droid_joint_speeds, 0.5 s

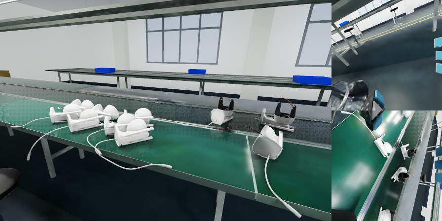R joints 74 27 120 89 20 -2 -84, 501 -538 313, 29 13 -95, -90 39 -22, 142, tips -102 -33 150, -165 -201 126, -134 -218 125, -106 -237 122. L joints -79 -76 -125 85 -69 -107 -2, 458 447 -450, 87 31 -38, 31 -95 -7, 144, tips -105 35 147, -157 204 127, -127 221 126, -95 235 127. Torso joints 210. Base. Head 0 19. Camera 112 2 340, 95 -1 -31, 0 -100 1

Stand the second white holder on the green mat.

[0.00, 0.00, 0.00, 0.00, 0.00, 0.00, 0.00, 0.00, 0.000, 0.000, 0.000, 0.000, 0.000, 0.000, 0.000, 0.000, 0.000, 0.000, 0.000, 0.000, 0.00, 0.00, 0.00, 0.00, 0.00, 0.00, 0.00, 0.01, 0.000, 0.000, 0.000, 0.000, 0.000, 0.000, 0.000, 0.000, 0.000, 0.000, 0.000, 0.000, 0.000, 0.046, 0.022, 0.083, 0.00, 0.00]
